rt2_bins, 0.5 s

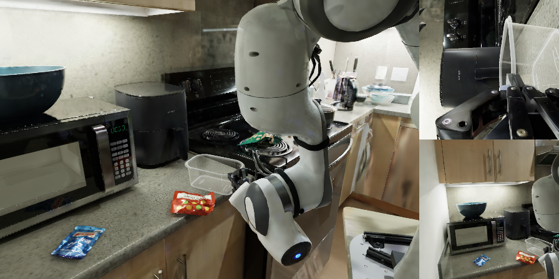R 472 -199 81, 63 -77 0, 1 0 -100, 2. Camera 254 519 475, 36 -87 -34, -93 -38 0

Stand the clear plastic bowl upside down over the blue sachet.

0 113 134 162 128 128 128 255
